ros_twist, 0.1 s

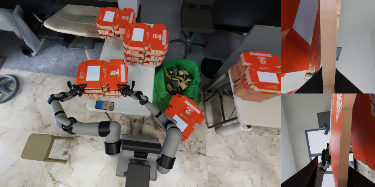R 456 228 240, 39 92 2, -11 7 -99, 33. L 434 489 250, 77 -62 -15, 14 -6 99, 6. Camera -35 14 1244, 41 2 -91, 10 -99 2

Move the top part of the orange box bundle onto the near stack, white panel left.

right_twist: {linear: {x: -0.050, y: -0.120, z: 0.004}, angular: {x: 0.07, y: -0.12, z: 0.01}}
right_gripper: {position: 0.038}
left_twist: {linear: {x: -0.001, y: 0.004, z: -0.008}, angular: {x: 0.00, y: 0.00, z: 0.00}}
left_gripper: {position: 0.000}
